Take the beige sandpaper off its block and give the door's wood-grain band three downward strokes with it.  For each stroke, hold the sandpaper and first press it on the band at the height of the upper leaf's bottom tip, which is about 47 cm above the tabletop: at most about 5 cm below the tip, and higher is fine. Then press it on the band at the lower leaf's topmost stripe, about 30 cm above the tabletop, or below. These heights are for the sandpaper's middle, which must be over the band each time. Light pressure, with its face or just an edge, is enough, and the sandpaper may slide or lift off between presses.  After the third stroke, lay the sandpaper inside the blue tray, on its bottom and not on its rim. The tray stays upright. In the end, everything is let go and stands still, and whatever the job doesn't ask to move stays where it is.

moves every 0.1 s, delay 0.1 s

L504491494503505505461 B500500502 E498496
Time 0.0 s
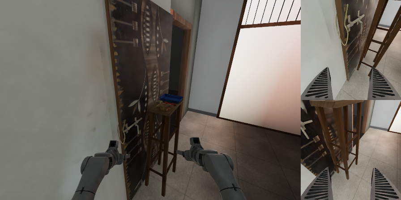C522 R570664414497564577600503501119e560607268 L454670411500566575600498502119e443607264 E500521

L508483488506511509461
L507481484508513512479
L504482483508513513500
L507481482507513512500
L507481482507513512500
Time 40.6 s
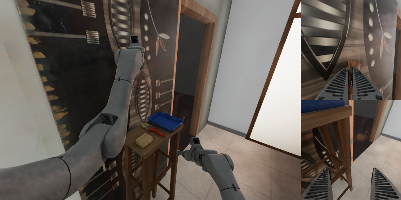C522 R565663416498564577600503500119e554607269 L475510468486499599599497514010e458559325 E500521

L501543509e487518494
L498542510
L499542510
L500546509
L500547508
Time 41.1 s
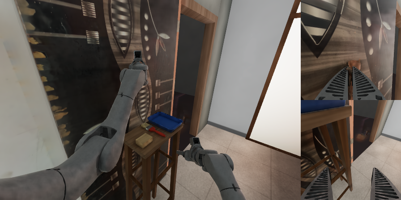C522 R565663416498564577600503500119e554607269 L478527472486498599599497514010e455566322 E500521

L501546508e493513494
L501543508e492510496
L499541509
L499541509
L500546509
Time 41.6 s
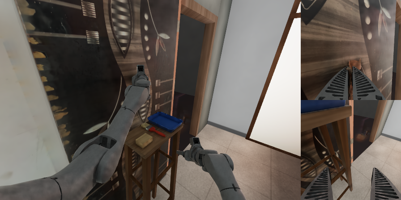C522 R565663416498564577600503500119e554607269 L481544475486498599599497514010e454571319 E500521

L498532505
L496517501
L496507500
L496505501
L492482497
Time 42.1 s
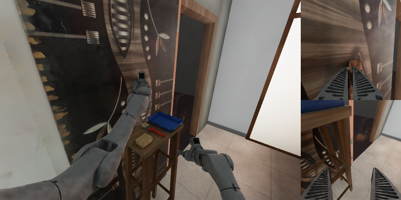C522 R565663416498564577600503500119e554607269 L482552476486499599599497514010e454571319 E500521

L488461493
L487444491
L487442492e490482511
L487442492e490479513
L486441491
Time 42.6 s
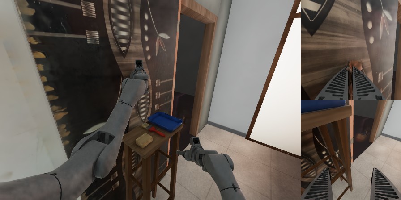C522 R565663416498564577600503500119e554607269 L478530472485501599599498515010e453566322 E500521

L485440491
L486440491
L486439490
L486438490
L491459493
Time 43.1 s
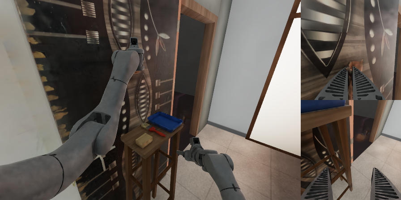C522 R565663416498564577600503500119e554607269 L473504468486501599599498514010e451555327 E500521

L495480497
L497496500
L497499501
L499514504
L501528507
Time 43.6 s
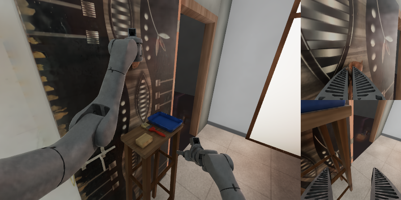C522 R565663416498564577600503500119e554607269 L472500467485499599599497515010e451552328 E500521

L503540509
L503542509
L502544509
L502543509
L502544510
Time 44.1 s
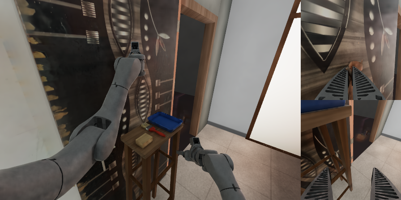C522 R565663416498564577600503500119e554607269 L475517470485499599599497514010e451560325 E500521

L502545509
L501545509e494515494
L501545509e495514494
L500543509
L501545508
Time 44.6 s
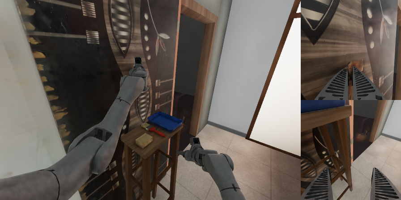C522 R565663416498564577600503500119e554607269 L478534474486498599599497514010e451566322 E500521

L502545508
L502546507
L503547506
L501532504
L499516502
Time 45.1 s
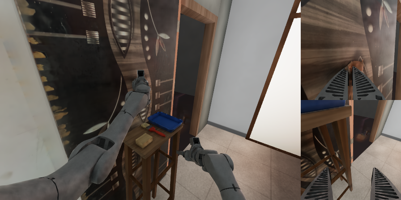C522 R565663416498564577600503500119e554607269 L481551477485499599599497515010e452570320 E500521

L498506501
L497505501
L494483497
L490461493
L488444491
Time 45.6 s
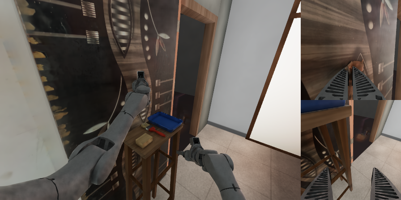C522 R565663416498564577600503500119e554607269 L479547475485501599599498515010e451569320 E500521

L488439491
L488439491
L488438491
L488437491
L488435490
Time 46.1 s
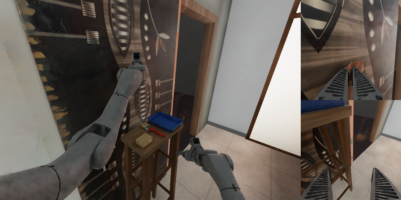C522 R565663416498564577600503500119e554607269 L475521471486502599599498514010e450561325 E500521

L488435488
L488435488
L492457493
L496478497
L498493499
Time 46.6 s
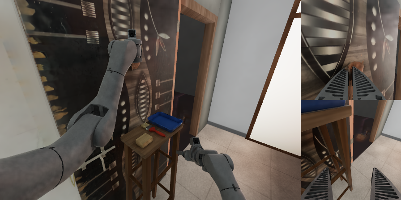C522 R565663416498564577600503500119e554607269 L472500467485500599599498515010e450551328 E500521

L498496500
L501511503
L503526506
L505538508
L505543509
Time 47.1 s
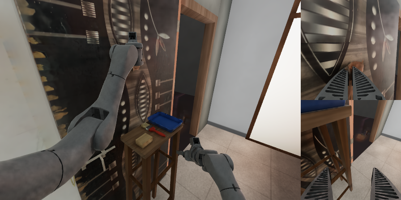C522 R565663416498564577600503500119e554607269 L473506468485498599599497515010e450554327 E500521

L505545509
L505545509
L504545509
L504546509
L504546508
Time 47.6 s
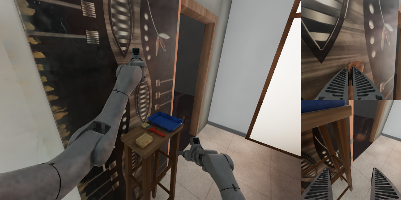C522 R565663416498564577600503500119e554607269 L476523472485498599599497515010e450563324 E500521

L504547509
L505546508
L504543507
L503532505
L502528504
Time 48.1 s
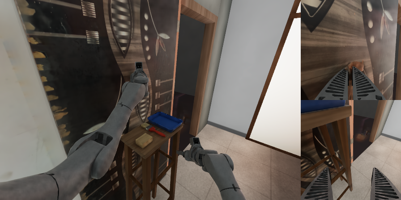C522 R565663416498564577600503500119e554607269 L479539474485498599599497515010e451568321 E500521

L502527504
L502527504
L502523503
L502521503
L502518502
